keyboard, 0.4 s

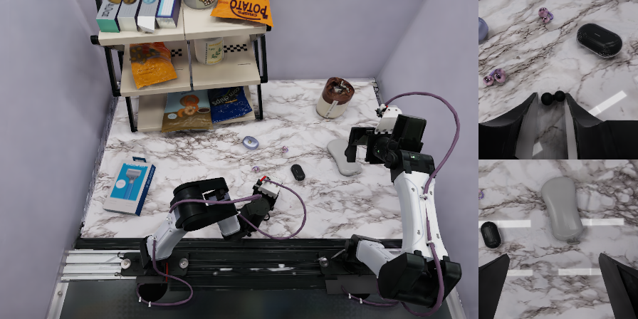R 392 755 477, -3 66 75, 100 1 4, 104. L 120 936 442, 45 15 88, 89 4 -46, 26. Camera 959, 1 86 50, 100 -1 0

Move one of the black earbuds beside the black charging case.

L> r1 z14
